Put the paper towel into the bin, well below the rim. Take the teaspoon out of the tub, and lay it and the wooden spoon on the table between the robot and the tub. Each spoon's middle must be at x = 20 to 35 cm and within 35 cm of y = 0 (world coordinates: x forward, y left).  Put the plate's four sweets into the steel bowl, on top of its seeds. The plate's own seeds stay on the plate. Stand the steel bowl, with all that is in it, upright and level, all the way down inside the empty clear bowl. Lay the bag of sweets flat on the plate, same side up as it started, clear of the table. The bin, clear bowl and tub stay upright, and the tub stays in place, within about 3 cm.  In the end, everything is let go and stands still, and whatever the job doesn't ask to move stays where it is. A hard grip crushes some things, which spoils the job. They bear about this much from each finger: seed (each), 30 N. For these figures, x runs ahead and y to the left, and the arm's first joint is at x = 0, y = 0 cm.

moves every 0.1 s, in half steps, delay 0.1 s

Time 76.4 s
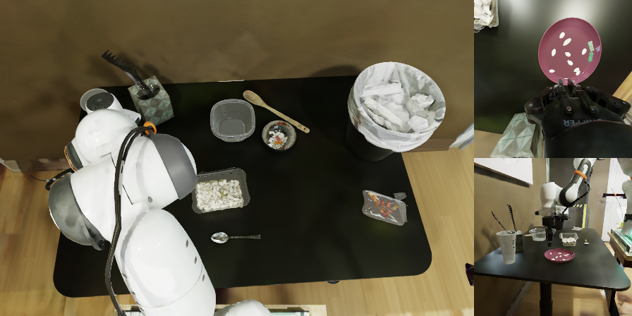C563 R407769371498600497408497461020e455626298

R411504404501508506500e469482464
R456494449503506507500e488484479
R487490483503506507500
R504486501503504507500
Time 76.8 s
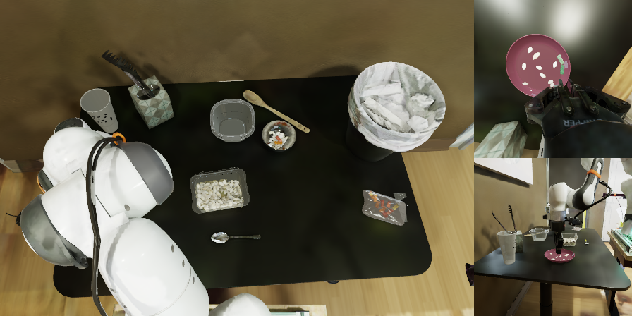C563 R396771359498600497408497462020e449625294

R503488505501504506500
R502488502501502506500
R498490502
R498490500
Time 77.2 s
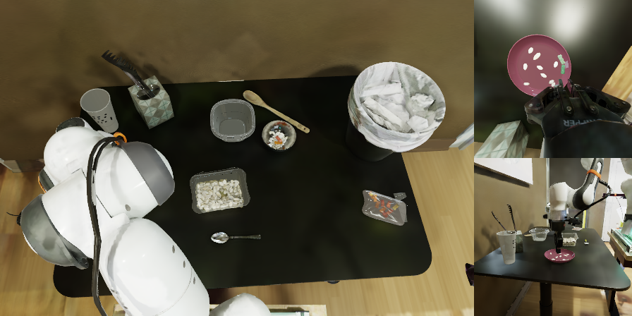C563 R396770359497600498407497463020e449624293

R497494497
R497496495
R497498497
hold
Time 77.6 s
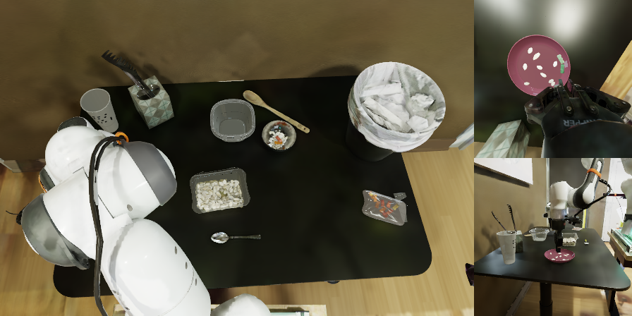C563 R396769359495600498407495464020e450623293

hold
hold
hold
R502524492496502507500
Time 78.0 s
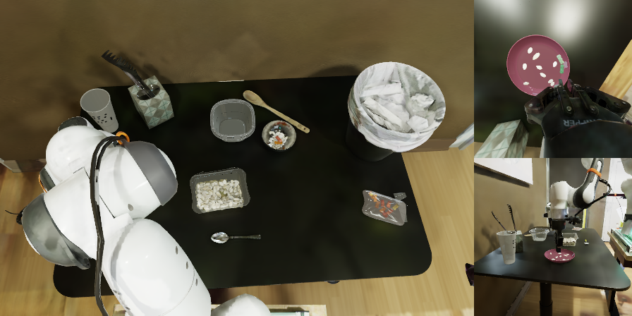C563 R396769359495600498407495463020e451623293

R504542484495502513500
R506548483495502515500
R507556489495500511500
R501556494496500507500
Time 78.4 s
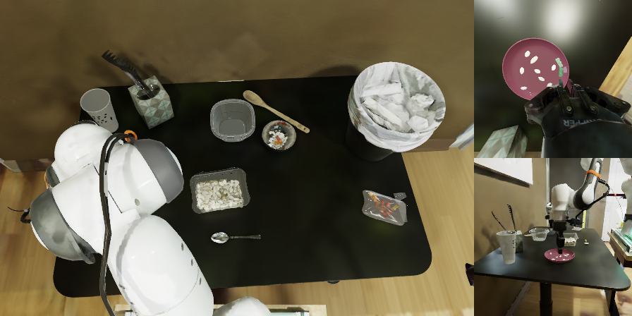C563 R397772357489599496407488464020e453624295

R497552497
R492546498
R490540500
R491536502499502504500
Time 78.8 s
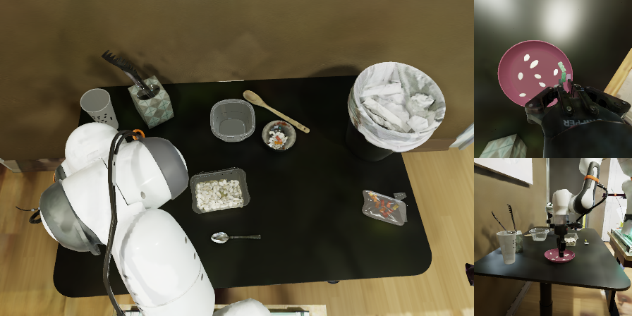C563 R398778355487599495408486464020e454627299

R491532504
R492532506
R494534507
R494532507
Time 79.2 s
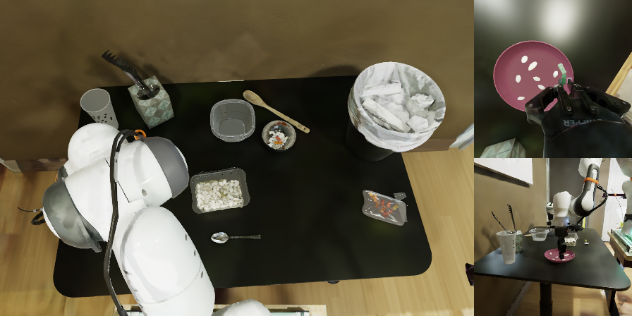C563 R398780354486599494408485464020e454628300

R492526508
R492522508
R490518510
R490518510
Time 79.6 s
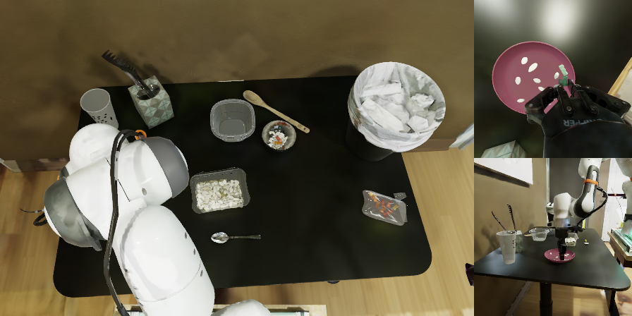C563 R398781354486599494408485464020e453629300

R490518510
R492516510
R494514509
R497508505
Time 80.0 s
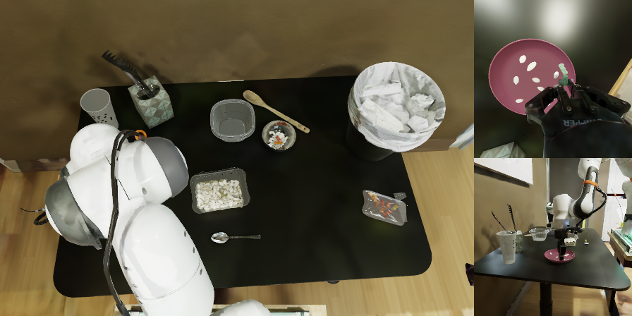C563 R397783355485599494408484465020e453631301

R498504502
hold
hold
hold
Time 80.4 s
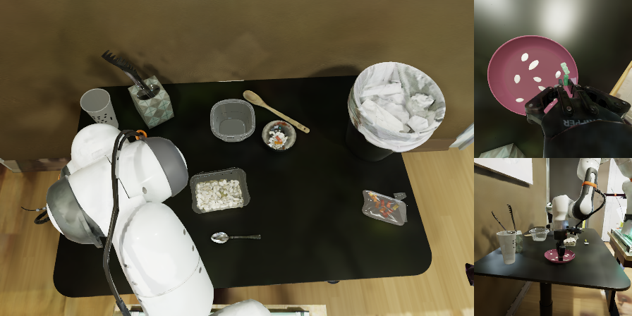C563 R397784356485599494408484465020e453632302

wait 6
R510498502501500496500
R518498504
R523498507501500494500
R529498509502500492500
R529498509502498492500
R525498506505498489500
R523498505505498485500
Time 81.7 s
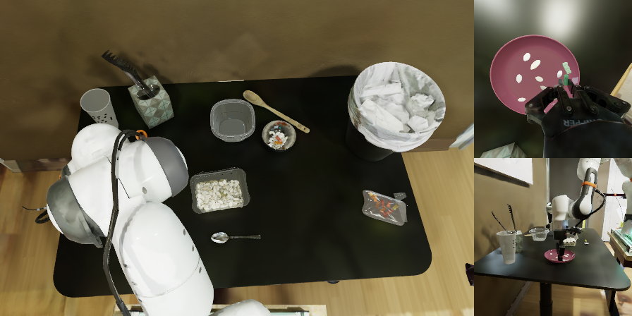C563 R398784356486599495408485465020e452632302

R516500502506498483500
R511502498506500481500
R509502498504502482500
R509502498503502486500
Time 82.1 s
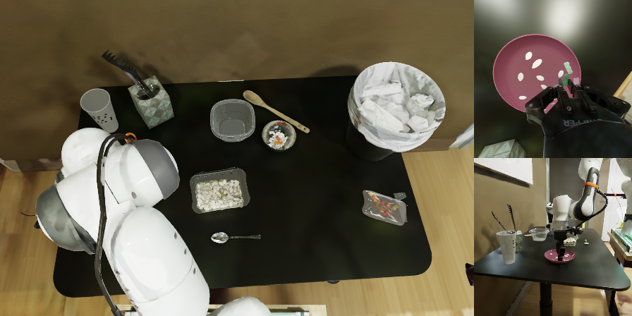C563 R398784357490599497408490463020e449632299

R509502498500502490500
R513502499500504492500
R513502499500504492500
R513502499500504492500
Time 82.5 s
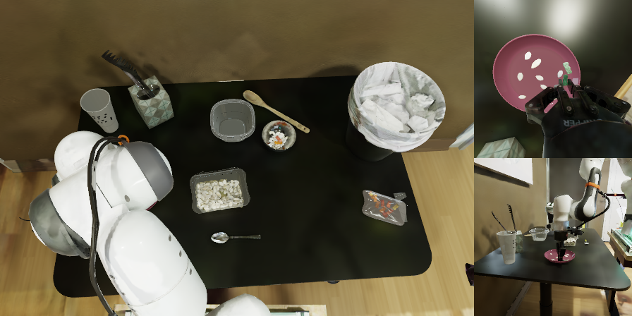C563 R398784356492600498408492463020e447632298

R513502499500502492500
R513502499497502493500
R511502498497502495500
R510500500
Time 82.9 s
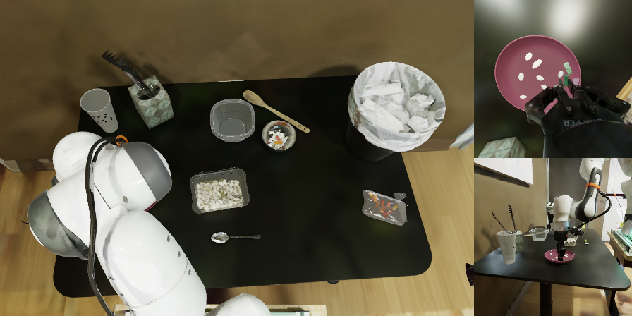C563 R398784356494600499407494463020e447632298

R508500502
R504500501
hold
hold
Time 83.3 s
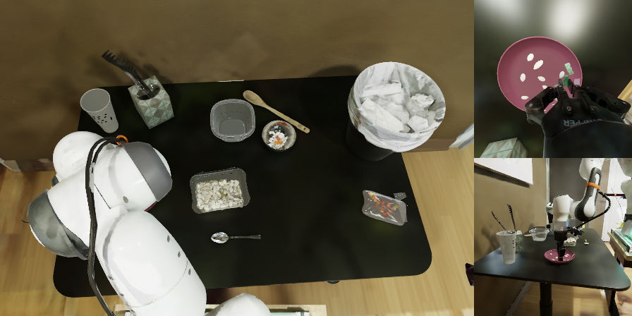C563 R399784356495600498407495464020e447632298

hold
R502500500500500500481
R502500500500500500481
R500500500500500500483
R493500496500500500492
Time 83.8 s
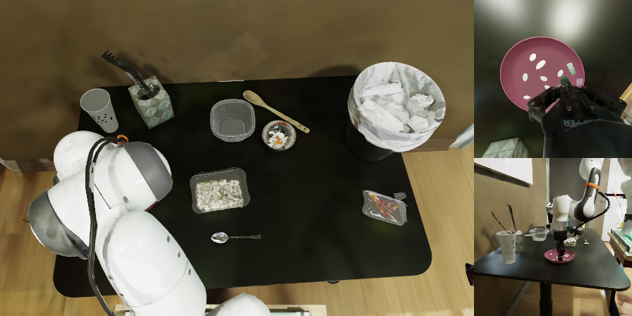C563 R400784357496600498407495464009e447631298

R493500496500500500492
R493500496500500502492
R493480496
R493460496
R493426496
R496394499
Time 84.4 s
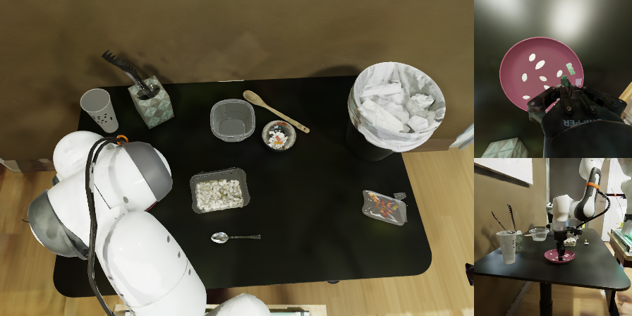C563 R400783357496600497407495464009e447630297

R500368498
R504354493
R509388488
R509426486
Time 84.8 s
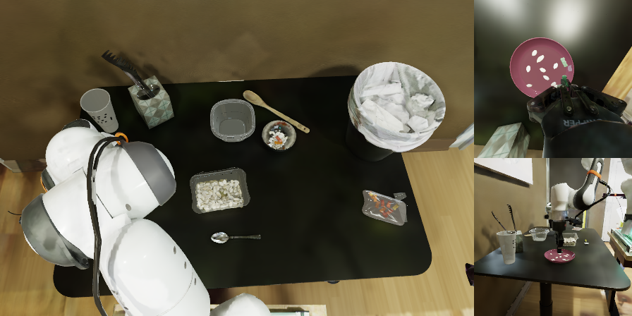C563 R398769358496600497407495464009e450623293

R512464484
R509486488
R506492491
R503490495
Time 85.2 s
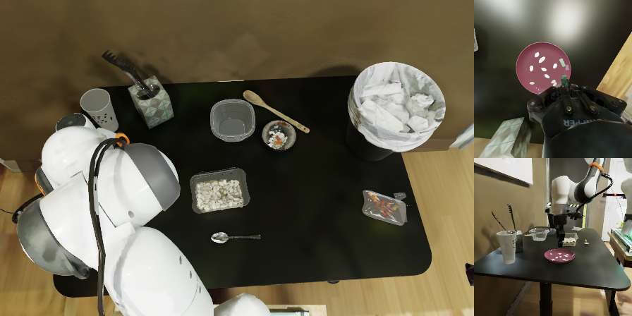C563 R399763357496600497407495464009e452618289

R502488498
R500486500
R500488500
R500494500
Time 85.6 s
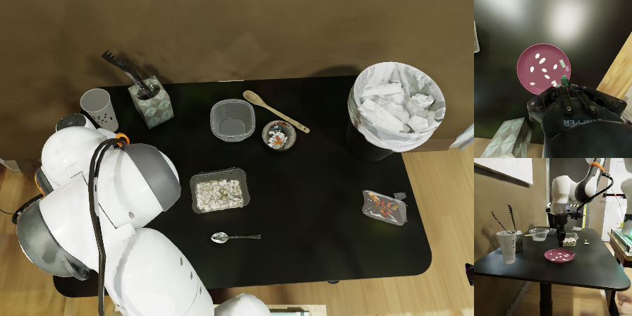C563 R399762356496600497407495464009e453618289

hold
hold
R498504502
R497504503
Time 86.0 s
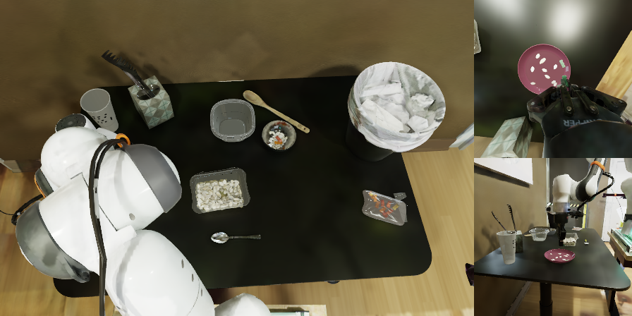C563 R400761356496600498407495464009e453617288

R497502503
R497502503
R498502502
R498502502
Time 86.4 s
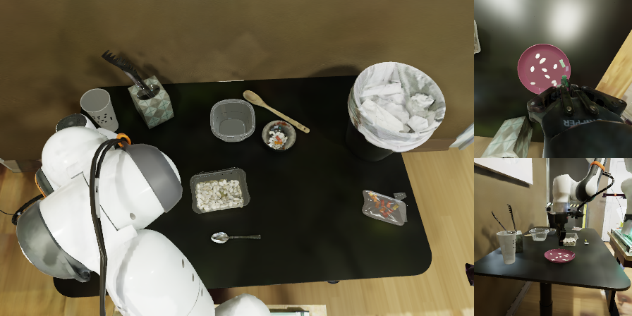C563 R400761356495600498407495464009e455617289

R498502502
hold
R511502517500506500492e501504506
R547500558500526498492e516510520
R604496613500552498492e538516541
R676494673498582498492e564526563
R652498643497564495492e551526555
R704500661495580495492e569534565
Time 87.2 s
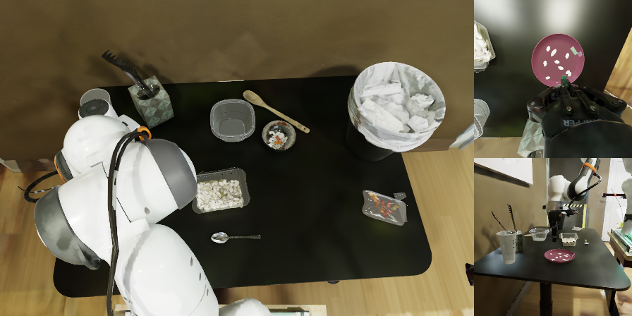C563 R415759371494600500401494490009e460618293

R756498666493602494492e589542569
R700502625493582494492e568538554
R764500629493594494492e592544557
R817498614491610494492e609548553
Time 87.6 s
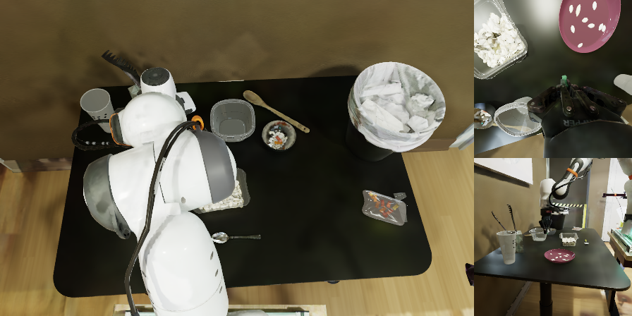C563 R450757394495600502407494536009e474621300

R744500583493584494492e583542541
R786498566493592494492e600546537
R798496540491598494492e606548528
R718500524491574494492e575540523
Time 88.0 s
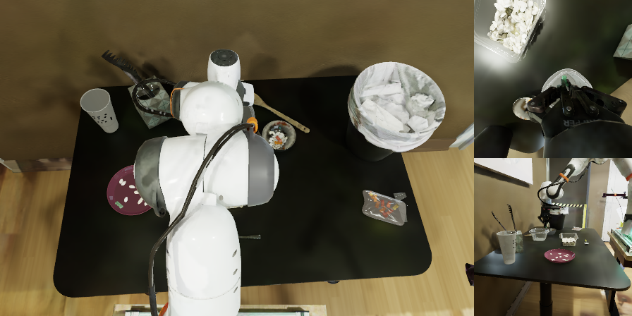C563 R495755406496600503436495577009e489625305

R726500508491570494492e578540516
R697502497491562494492e569538513
R657504494491550494492e553534512
R597506495493530494492e530528511
